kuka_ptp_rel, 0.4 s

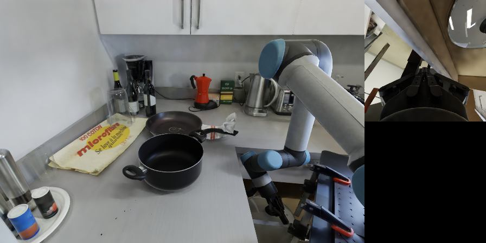R joints -220 -24 119 -138 -107 -35, 234 -114 225, -72 22 -65, -7 -96 -26, 2. Camera 276 529 921, 55 -70 -45, -79 -62 0

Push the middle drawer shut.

PTP_REL {A1 0.69, A2 0.52, A3 0.65, A4 -1.04, A5 3.04, A6 1.98}
GRIP(1.2)
